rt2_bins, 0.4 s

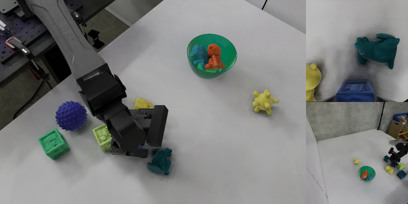R 550 -106 24, 34 21 -92, 50 -87 -2, 74. Camera 752 -237 701, -31 34 -89, 75 66 0

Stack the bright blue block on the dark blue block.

0 129 128 128 128 128 128 0
